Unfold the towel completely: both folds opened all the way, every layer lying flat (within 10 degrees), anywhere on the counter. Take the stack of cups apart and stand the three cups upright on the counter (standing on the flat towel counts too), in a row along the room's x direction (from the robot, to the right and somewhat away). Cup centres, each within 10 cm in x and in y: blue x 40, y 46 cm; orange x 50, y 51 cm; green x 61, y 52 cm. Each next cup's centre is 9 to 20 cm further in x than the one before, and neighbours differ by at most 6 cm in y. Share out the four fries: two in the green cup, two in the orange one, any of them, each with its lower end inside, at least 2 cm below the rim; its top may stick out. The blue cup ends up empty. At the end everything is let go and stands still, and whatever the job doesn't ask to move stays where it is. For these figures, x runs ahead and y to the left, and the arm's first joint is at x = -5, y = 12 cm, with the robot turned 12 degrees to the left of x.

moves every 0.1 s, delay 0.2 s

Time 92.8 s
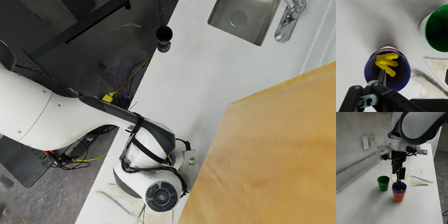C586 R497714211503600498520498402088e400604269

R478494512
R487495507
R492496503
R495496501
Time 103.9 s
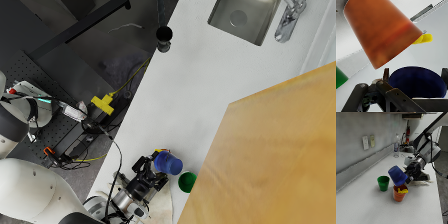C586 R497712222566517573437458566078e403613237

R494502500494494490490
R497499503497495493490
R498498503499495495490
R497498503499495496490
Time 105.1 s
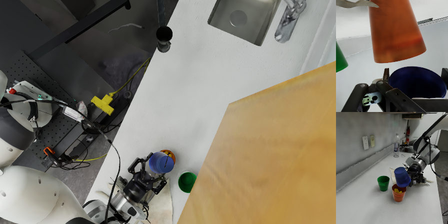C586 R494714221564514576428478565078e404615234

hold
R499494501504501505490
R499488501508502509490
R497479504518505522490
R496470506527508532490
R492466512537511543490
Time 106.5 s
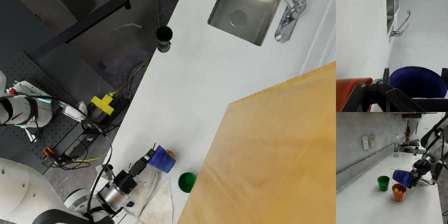C586 R487702232568513572519402500078e391602242

R481496525557522554490
R485508518557521552490
R489519513556519550490
R494531507547516542490
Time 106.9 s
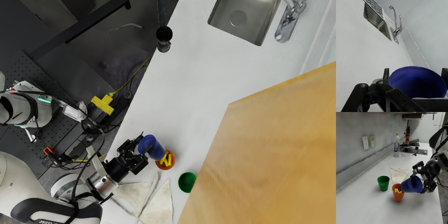C586 R482701240573512567559439447078e384598246

R497541504539513535490
R500547501526510524490
R502550499516507516490e532520485
R502542499510505509490e528519485
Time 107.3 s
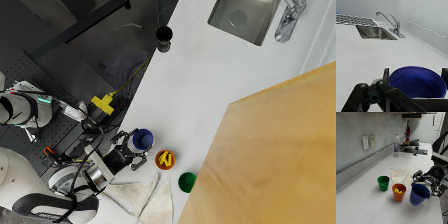C586 R480709242576513563565488425078e386599246

R504532496507504506490
R505519494505504503490
R505511495503504502490
R504505496503503501490
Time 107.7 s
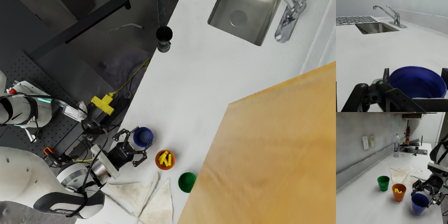C586 R480720242576515563564498423078e393603243

R503504496502503502490
R503504496502503502490
R502505497502503502490
R502505497502503502490
R501505497502503502490
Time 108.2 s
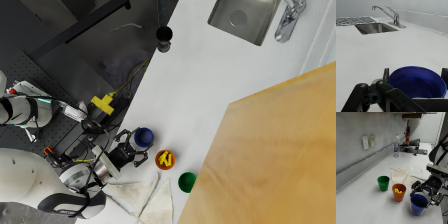C586 R481720242577514563564498423078e394604242

R500504498501502502490
R500504499
R499504500
R499504500
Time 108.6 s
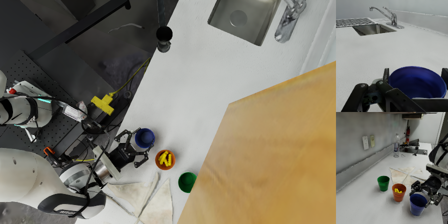C586 R481720241578513562562499422078e394604242

R499504500
R498504500
R498504500
R498504500
R498504500
R498504500499500501514
R498504500499500501510
R498501500499500501510
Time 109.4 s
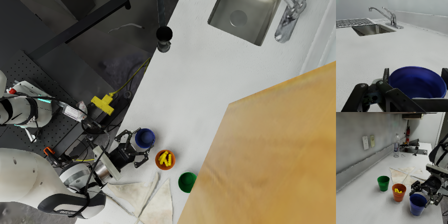C586 R481720241578513561562500421078e394604242

R499494501500500500505
R503478502
R505466501500499497500
R507459496496498501500
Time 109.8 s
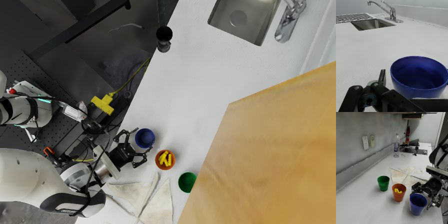C586 R480725241578517560561501421088e394604242

R508453491492497505500
R510455481483494513500
R512458473477492520500
R515463464470491526500
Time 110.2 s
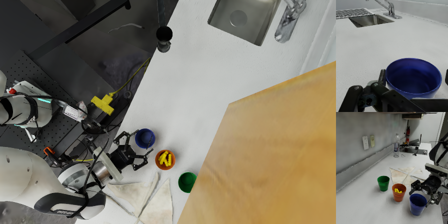C586 R481722237576527560562501421088e389601245

R518468459467491529500
R520473456465490531500
R521480455464490532500
R521486454464490533500
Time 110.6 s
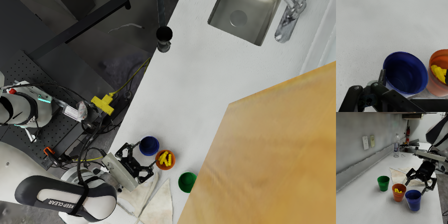C586 R483717224555567550569497428088e381595251

R520490453464491534500
R519495454467492532500
R518498454469493530500
R512501462477495524500
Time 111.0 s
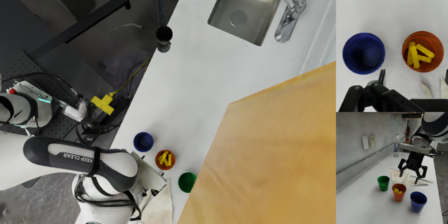C586 R488714212523595522578496437088e384596253

R506500469484497520500
R500497478491498514500
R496493484495499509500
R493490490498500507500
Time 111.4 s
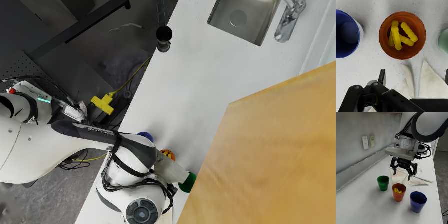C586 R493717204505600502581497441088e393600254

R491489494499500505500
R491488496500500505500
R491489498500499505500
R492490499500499504500
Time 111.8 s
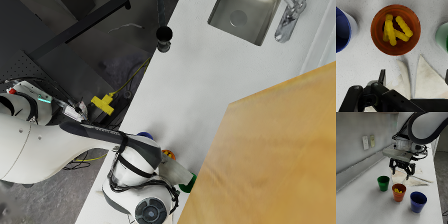C586 R494717201503600500581497441088e395602254

R493494501500500503500
R494497502
R496499503
R497499502
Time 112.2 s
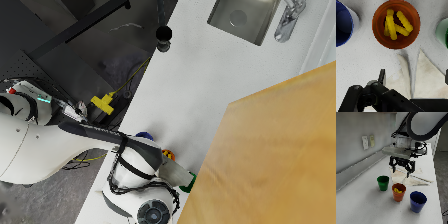C586 R492714200500600499581500441088e395602255

R498499502
R498499501
R498499501
R498499501
R498500501
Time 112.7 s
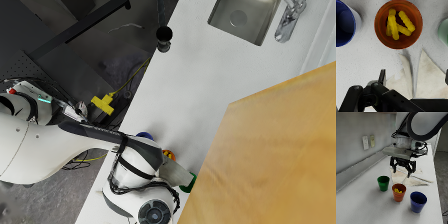C586 R492714201500600500581500441088e395601255

R498501501
R498501501
hold
hold
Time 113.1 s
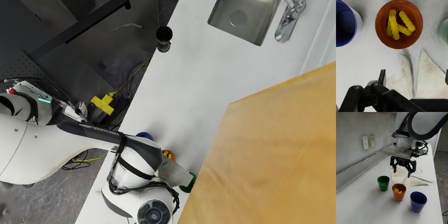C586 R492714201499600500581500441088e395601255

hold
hold
hold
R502501502500499500487
R503501505500498500487
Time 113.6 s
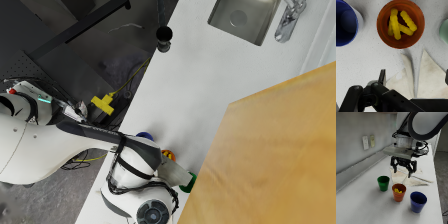C586 R491714201499600500581500441088e394601255

R504502513500496500490
R506503520500494500500
R507504528500492500500
R508505533500491499500
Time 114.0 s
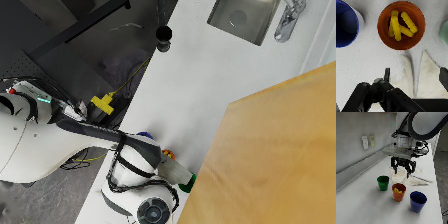C586 R492714203499600500582501443075e394601255

R508505532500491499500
R508504529500491498500
R507503520500493498500
R506503513500494498500
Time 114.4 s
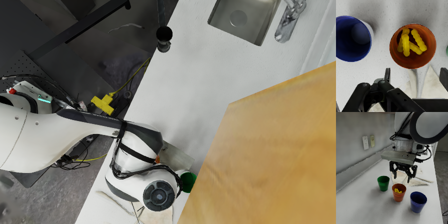C586 R493716213498600500586502449075e394601257

R504502506500496498500
R504502501500497498500
R504501499500497498500
R504501499500497498500
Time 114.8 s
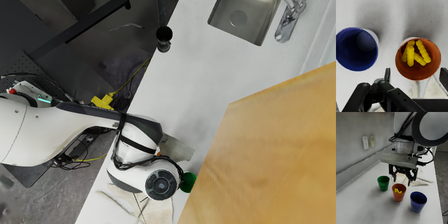C586 R494716217498600500587502451075e394600258

R504501499500497498500
R504501499500498498500
R503501499
R502501500
hold
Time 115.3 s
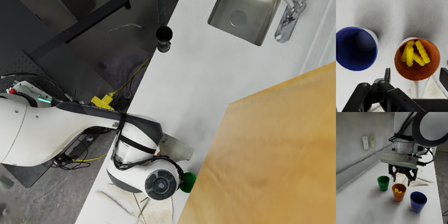C586 R494716217499600500588501453075e394600258

hold
hold
hold
hold
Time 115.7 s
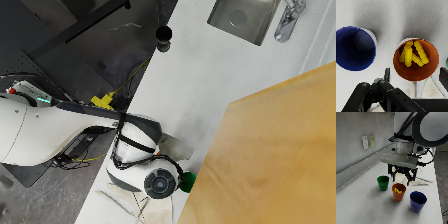C586 R495716217499600500588501453075e394600258

hold
hold
hold
R501500501500500499460
R501500501500500499460
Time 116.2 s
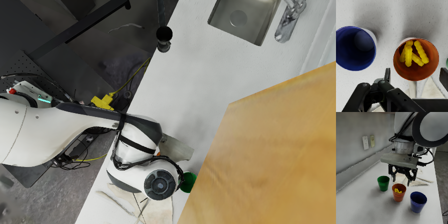C586 R495716217499600500588501453075e394600258

R501502502500499500460
R501504502500498500460
R502510504500496500466
R503515504500495500475
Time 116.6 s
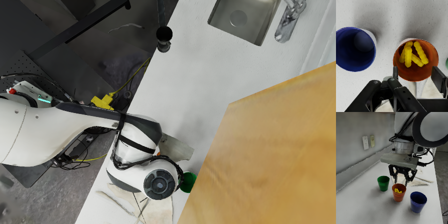C586 R495716217500600500589500454045e394600258

R504521504500495500484
R505526502500495500493
R505528499500497500500
R505530497
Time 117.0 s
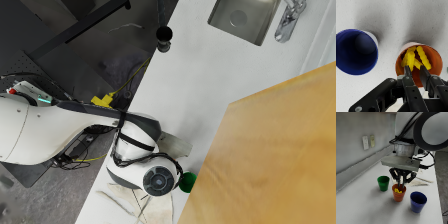C586 R495720219500600501591500458020e395601258

R504527496
R505525496
R505520496
R505517497
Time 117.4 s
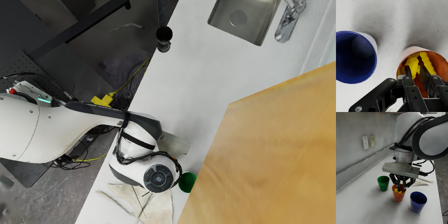C586 R495726219501600501591500459020e397602258

R505513497
R504511497
R504508497
R504507497
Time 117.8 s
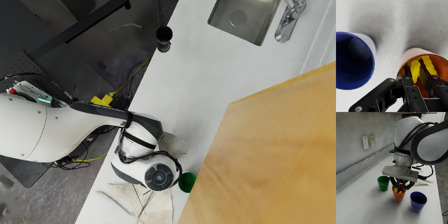C586 R495729219501600501591500459020e399603258

R504507497
R504507497
R504506497
R504504498
R504502498
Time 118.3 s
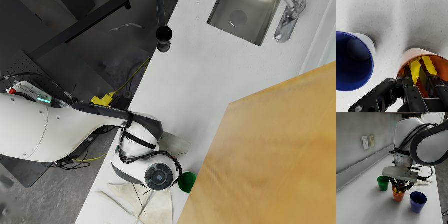C586 R495730219500600501591500459020e399604258

R504500499
R503499499
hold
hold
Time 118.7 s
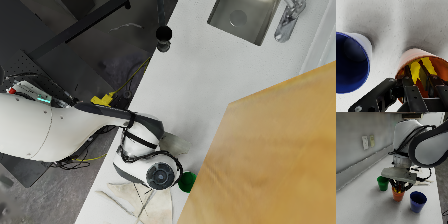C586 R496731219501600501591500459020e401605258

hold
hold
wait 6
R498499501500500501481
R498499501500500501481
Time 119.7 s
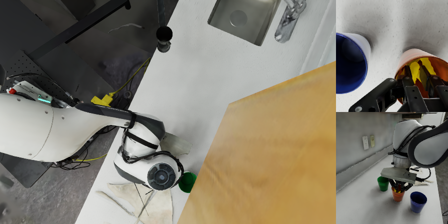C586 R496731218501600500591500459020e401605258

R499497501500500501483
R499495501500500500490
R499489501500500500490
R499483501500500500490
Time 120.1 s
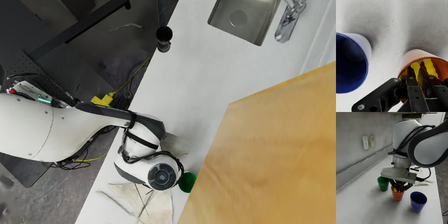C586 R496731219500600501591500460011e401605258

R499474502
R499466503
R498462503
R497462502
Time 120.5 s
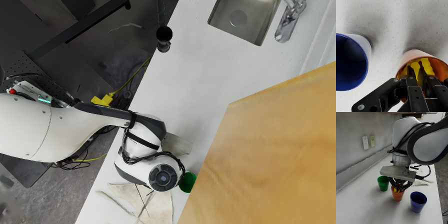C586 R497727219500600502592500460011e399604258

R495469501
R495476501497501501490
R495485500497501501490
R495491500497501501490
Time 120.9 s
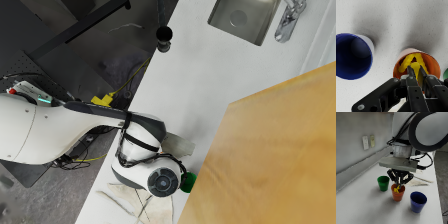C586 R498718220501600503592500461011e396602258

R495495499497501501490
R495496499497502501490
R495496499497502501490
R495496499497502501490
R495496500
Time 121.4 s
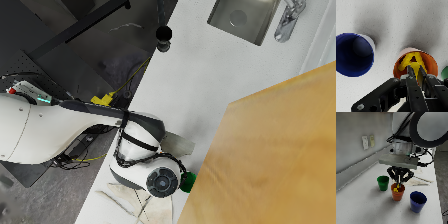C586 R498717220501600502592500461011e395601258

R496496501
R496498501
R497499501
R497500500
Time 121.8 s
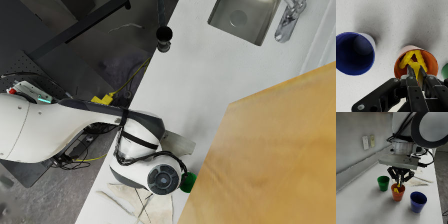C586 R497716220500600500591500459011e395601259

hold
hold
hold
hold
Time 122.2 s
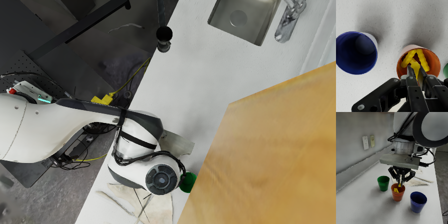C586 R496716220500600500591500459011e394600259

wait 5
R505498497499499498490
R508495494498499497490
R517491486496499492490
R524488478495500488490
R533488468494500486490
R539490461494499486490
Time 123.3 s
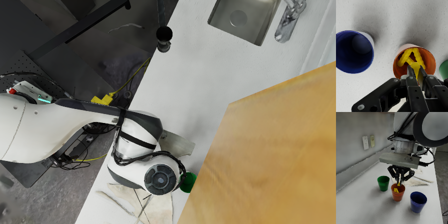C586 R500714218505600498591494459011e394600259

R543496457495499488490
R548502454496499491490
R547515458498499495490
R545525463500499499490
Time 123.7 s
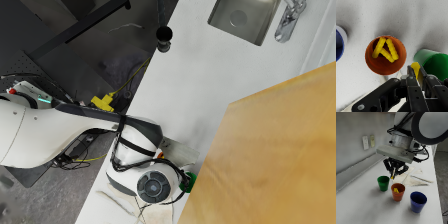C586 R508709208518598492589481459011e396602257

R537538474502499503490
R529547483504498507490
R521549491505498508490
R517546495505498508490
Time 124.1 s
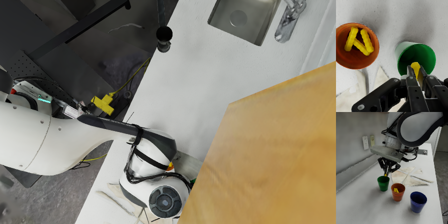C586 R516715199517598491589481459011e405608255

R514538497505498505490
R512530499504498503490
R510521500504499502490
R508516500504499501490
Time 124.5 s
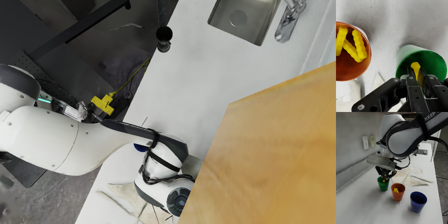C586 R518726198510599492590487459011e412615254

R507511501504499501490
R506509501504499500490
R506508501504499500490
R506508501504499500490
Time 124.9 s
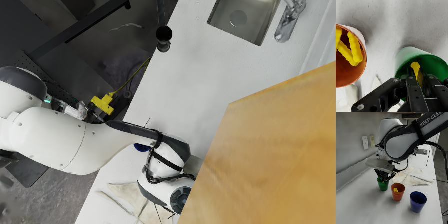C586 R518728197510599493590488459011e414618253

R506508501504498500490
R506508501504498500490
R505507500503499500490
R504505500
R503503500
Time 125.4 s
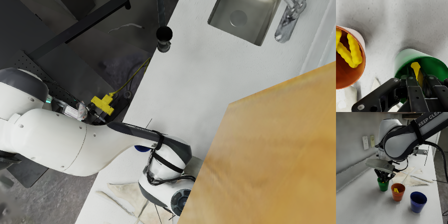C586 R519729198510599495591489460011e414618252

R501501501
hold
R499498501
R499498500
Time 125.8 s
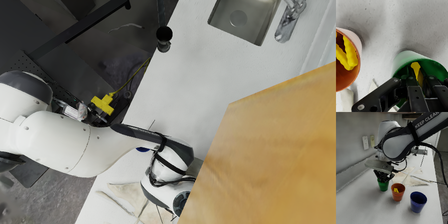C586 R520731198510599496591489460011e415620252

R498498500
R498499500
R498499500
R498499500
R498499500
R498499500
R498499500500500501514
R498499501500500501509
R498495500500500500509
R499491500
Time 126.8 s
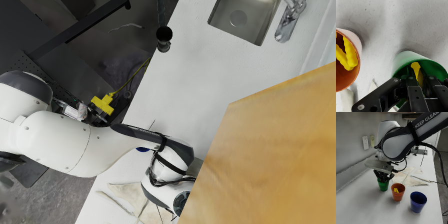C586 R520731198509599496591490460019e415620252

R498480501499500498500
R496471501498500497500
R490466506498495498500
R483464512498490499500
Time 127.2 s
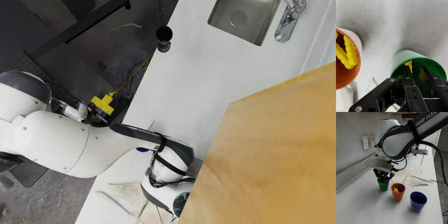C586 R521727197511599496591488460019e414618252

R471472522498479502500
R462479529498471505500
R454488536498462508500
R450494541499456509500
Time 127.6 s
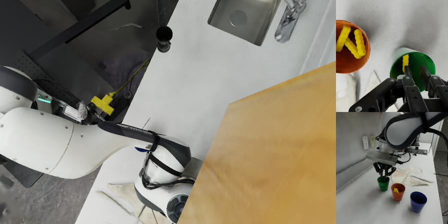C586 R517718201512599497596487474019e408612253

R452497540499457509500
R455498537499459508500
R464498528499468506500
R472498520498476504500
